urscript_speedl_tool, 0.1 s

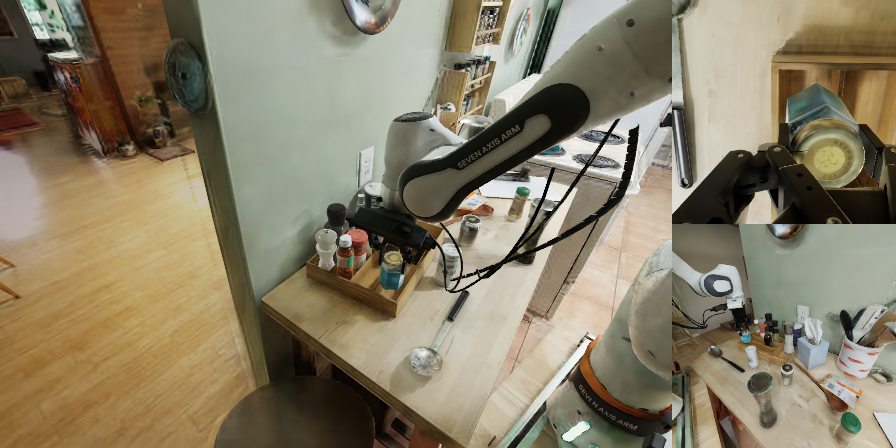R 134 510 573, 0 100 1, -84 0 55, 52. Camera 629, 0 57 82, 100 0 0

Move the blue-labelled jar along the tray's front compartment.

speedl(in_tool([-0.003, -0.009, 0.005, 0.00, 0.00, 0.00]), a=5)
rq_move(219)
